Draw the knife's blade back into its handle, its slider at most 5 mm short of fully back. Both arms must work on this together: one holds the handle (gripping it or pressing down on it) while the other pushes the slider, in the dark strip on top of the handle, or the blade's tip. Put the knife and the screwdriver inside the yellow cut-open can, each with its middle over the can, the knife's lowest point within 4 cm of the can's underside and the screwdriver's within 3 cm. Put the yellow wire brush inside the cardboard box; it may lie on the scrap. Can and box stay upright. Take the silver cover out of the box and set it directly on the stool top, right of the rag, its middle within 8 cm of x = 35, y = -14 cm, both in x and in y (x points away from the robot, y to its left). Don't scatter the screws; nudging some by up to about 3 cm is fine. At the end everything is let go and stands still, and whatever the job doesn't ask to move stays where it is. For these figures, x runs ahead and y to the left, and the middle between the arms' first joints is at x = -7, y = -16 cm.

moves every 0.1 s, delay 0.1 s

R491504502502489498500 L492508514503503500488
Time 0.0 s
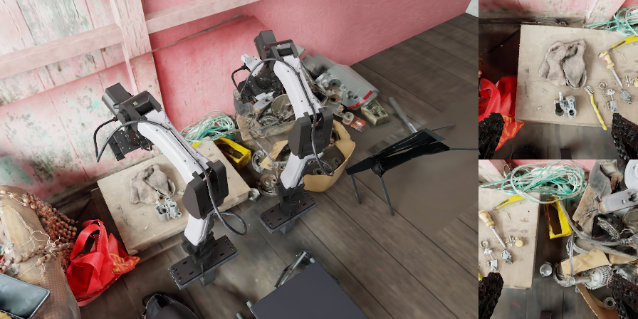C547 R513687495474589538581498559094 L427687435473589537584503554094

R483509504505478495500 L484516529505506501488
R472518504505467492489 L479536542504509497473
R463526503504460491489 L477550551502511494478
R458530503503456491487 L478560554501513492467
R457531502503455491492 L479562555501514491478
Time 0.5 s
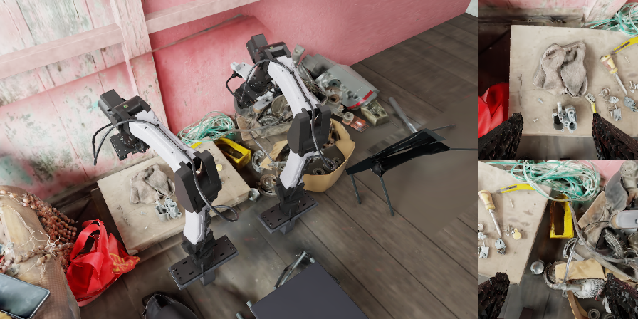C547 R507694495472591532560491579082 L421701444481591536586498550056

R456531501503454492489 L481561552501514491469
R456531500502453492493 L482559550501514491479
R457531499501453492489 L486551544501512492478
R458531499501453491492 L489543538502511492488
R458528498502453492488 L491526532504509495487
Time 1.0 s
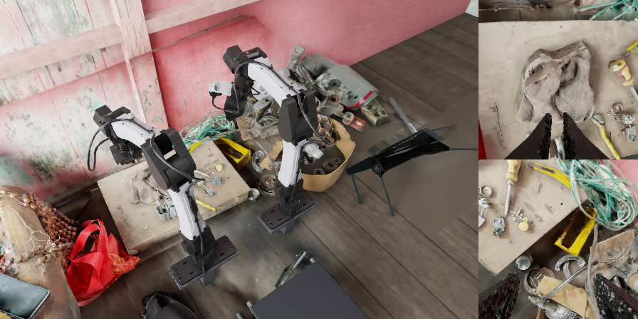C547 R493708496473595514508488599065 L414729459499595531590488541010

R458523499502453494492 L491514528505507497493
R459522500502453494489 L496503521505506499500
R461523500501453492493 L499498515504505499500
R463525498501453491489 L502495511504505499500
R465526496500453490492 L502495509503504499500
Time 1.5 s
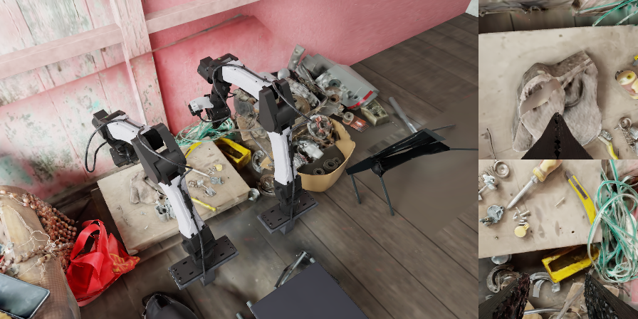C547 R476721499479598501452489587047 L411735465503595531591485538000

R464529497500457489489 L503497508503504499500
R461532500501460490492 L503497508503504499500
R461541500500467491492 L503498507502503499500
R464549499499474491500 L502499505
R474548498498483492500 L501499502
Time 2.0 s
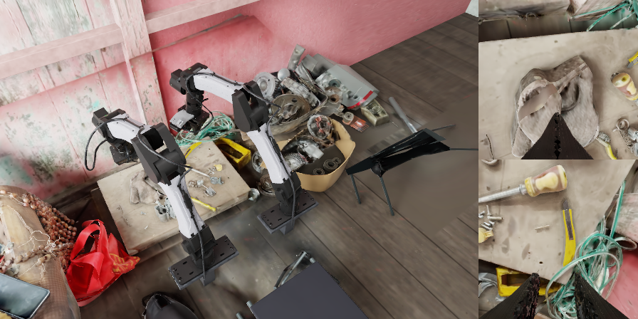C547 R456735502487599497417491554031 L411734467504594533592484535000

R480545498498489493500 L501500499
R487533499498494495500
R489524500499496497500 L501501498
R494513499499497498500 L501500498
R497506497499497498500 L501501498
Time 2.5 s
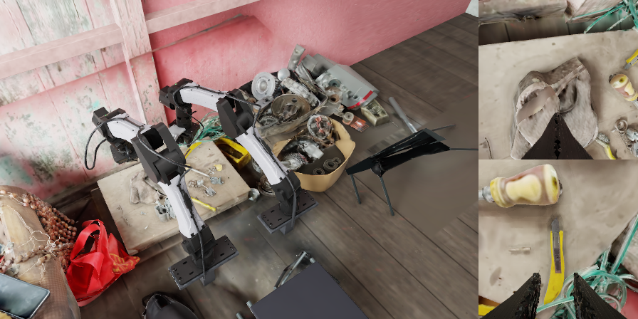C547 R449751503494600493411498546031 L411734468505594534593483534000

R498502496499497499500 L501501498
R499502496499497499500 L501501498
R500503495499497498500
R501503494499498498500
R501503494499498497500
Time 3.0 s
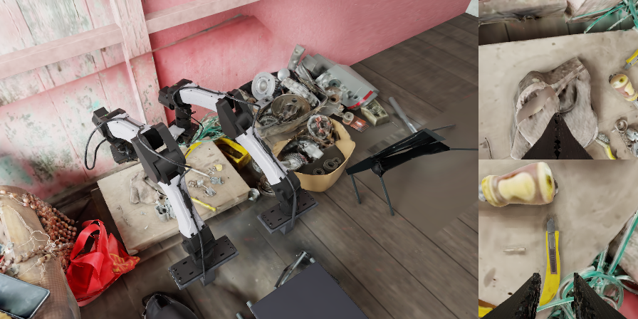C547 R448751503493600494411497545031 L411734468505594534593483534000

R502503495499499498500
R503503497
R504501498
R504501499
R504501499
R504501499
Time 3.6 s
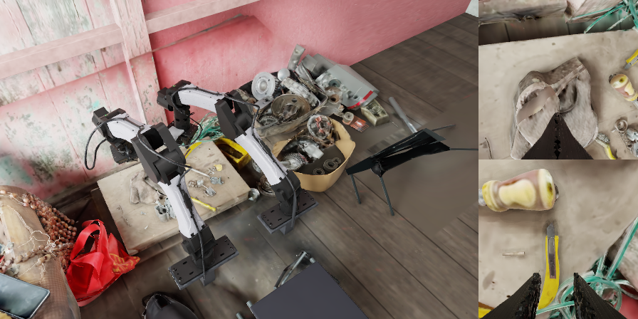C547 R448752502494600494410497543031 L411734468505594534593483534000

R503501499
R502501500
R502501500
hold
hold
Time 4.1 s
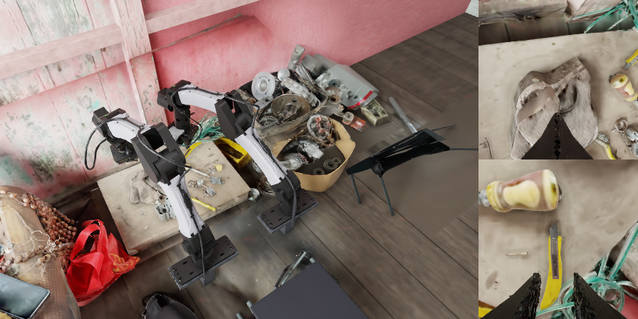C547 R448752502495600493410498543031 L411734468505594534593483534000

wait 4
R498510500
R496519501501500502500
R497525500
R497526501501500502500
R493516503503500504500
R492512504503500504500
R493508503502500503500
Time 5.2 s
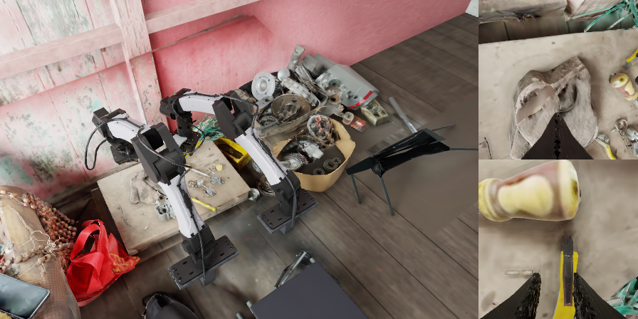C547 R451761500498600491410502543030 L411735468505594534593483534000

R494507503502500503500
R494506503502500503500
R494506503502500503500
R494507503502500503500
R494506503502500503500
R494506503502500503500
R494506503502500503500
R494506503502500503500
R494506503502500503500
R494506503502500503500
R494507503502500503500
R494506503502500503500
R492501503502500503500
R490495503502499503500
R489495504502499503500
R488495505503499504500
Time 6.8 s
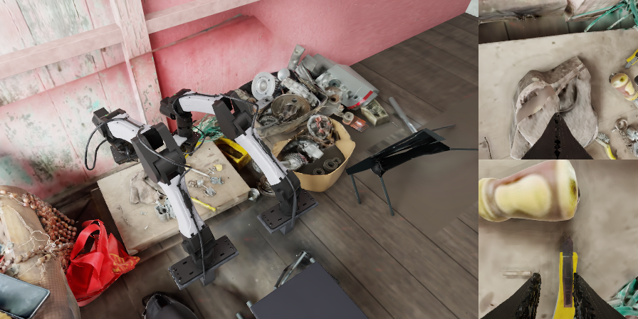C547 R451761500498600491410502543030 L411735468505594534593483534000

R490499504502499503500
R491501503502499503500
R492504502502499503500
R493505501502499503500
R493504501502499503500
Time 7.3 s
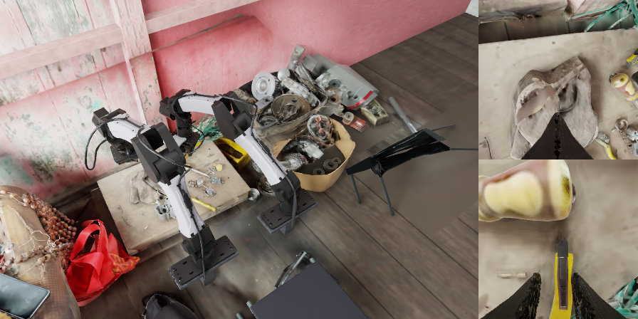C547 R450762501498600491410502543030 L411735468505594534593483534000

R493503501502499502500
R492500502502499503500
R492500502502499503500
R492500502502499503500
R492500502502499503500
R493500502502499503500
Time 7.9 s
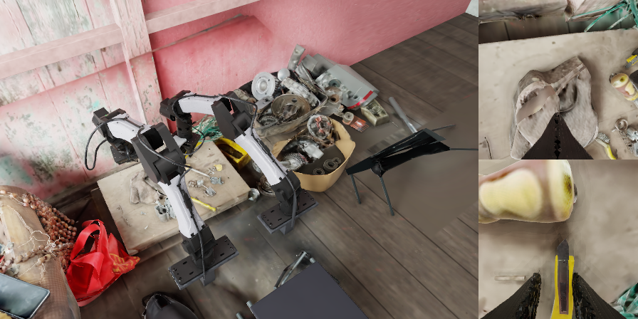C547 R450763501498600492410502543030 L411735468505594534593483534000

R494500501
R496500500
hold
hold
hold
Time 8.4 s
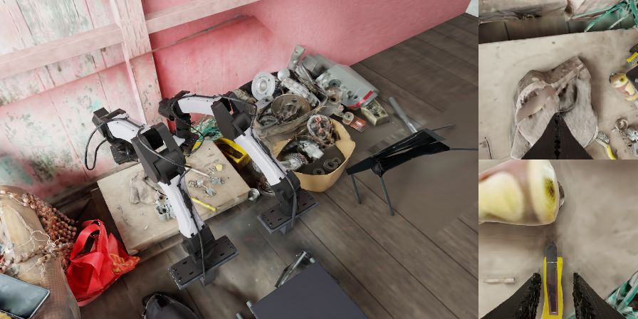C547 R448763501495600493410499543030 L411735468505594534593483534000

hold
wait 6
R501499499500501500469
R501499499500501500469
R500498500500501500487
R500498500500501500486
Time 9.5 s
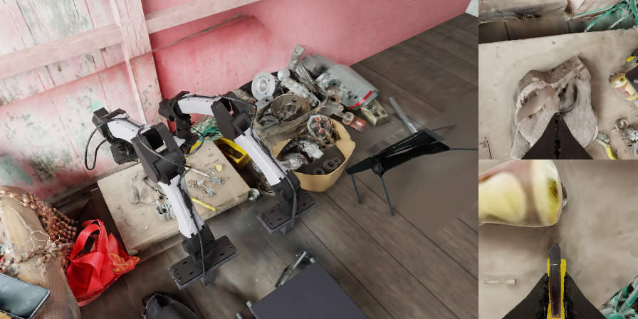C547 R448763501496600493409499542014 L411735468505594534593483534000

R500498500500501500486
R499497502500513501490
R497497503500526501490
R498496503500536501490
R500496503499542501490
R500496504500541501490
R500496505500540501490
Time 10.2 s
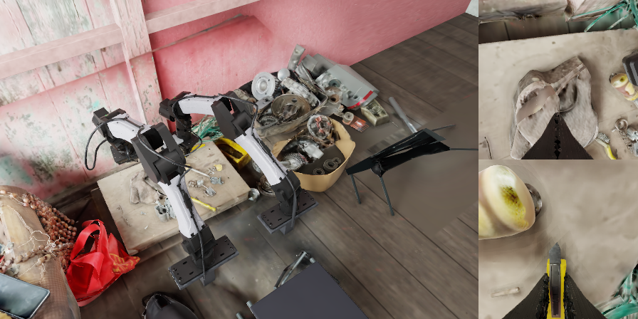C547 R449763500495600494426500568014 L411735468505594534593483534000

R500496506501534501490
R500497506502530502490
R500497507502523502490
R500497507502517501490
R500497508502511501490
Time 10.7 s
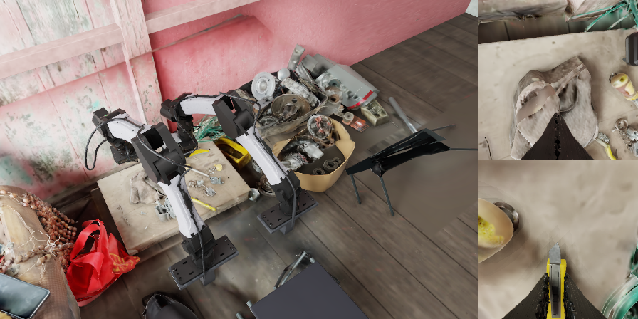C547 R450763499494600495454501589014 L411735468505594534593483534000

R500497508503507501490
R500497508503505501490
R499497507503504501490
R500497508503503501490
R499497507503502501490
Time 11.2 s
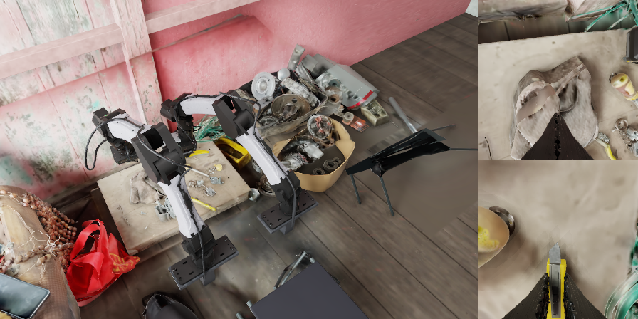C547 R450763499494600495459502591014 L411735468505594534593483534000

R499497505
R499497504
R499497504
R499497504
R499497504
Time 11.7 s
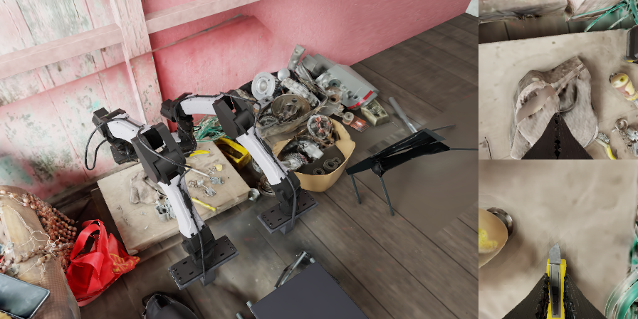C547 R450763499494600496460501592014 L411735468505594534593483534000

R500497503
R500497501
R500498500
R500498499
R500498499
R500498499
R500498499
R500498500
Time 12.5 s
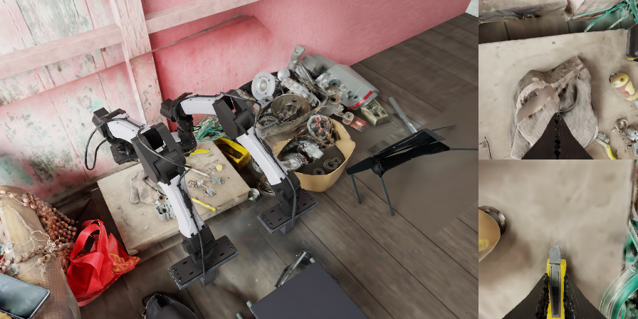C547 R450763500493600498460499592014 L411735468505594534593483534000

R499498500
R499498499
R500498500
R500498500500500500518
R500498500500500500518
R500498500500500500516
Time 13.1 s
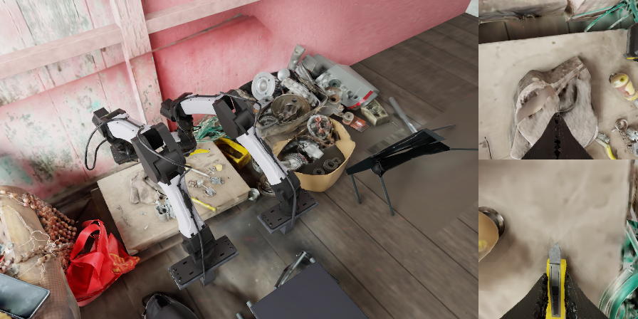C547 R449763500493600498460499592023 L411735468505594534593483534000

hold
hold
hold
R486485504499502515500
R473471509498504530500
R481466511495507541500
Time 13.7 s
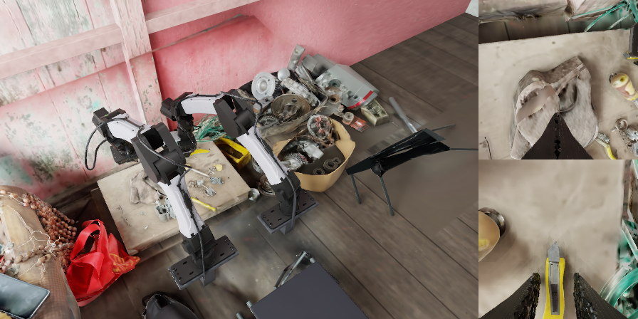C547 R449761500489599498461497592032 L411735468505594534593483534000

R491467513493509546500
R505479510491511545505 L504503511501498500500
R509488509491511544505 L509506522502495501500
R508493505492509540500 L518511531501495501500
R505493505494507537500 L522514537501496501500
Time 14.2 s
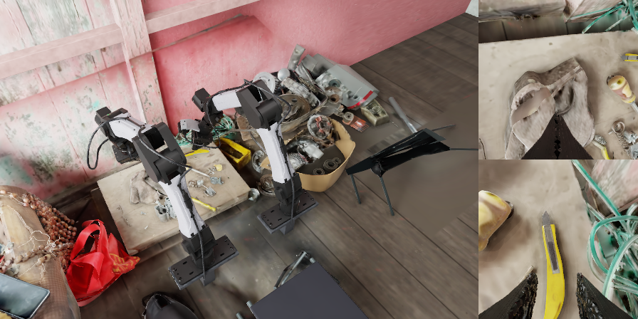C547 R456755503451587496479493598036 L412735469505594534592483535000

R502495505496505530500 L521515538502496501500
R501498503498504524500 L519519537501495501500
R496503502499501517500 L518524535500496500500
R493506500500499513500 L520528534499497499500
R490507500500498510500 L517528529
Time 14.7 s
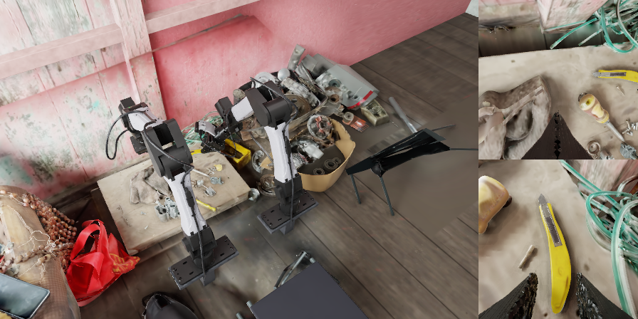C547 R463759503429571497493497600036 L425738483504594535592483535000

R493514497498498507500 L513524525499498500500
R495516495496498505500 L504517518
R497516494495498504500 L498514513
R498516493495498503500 L495512510
R498515493495498503500 L494512509
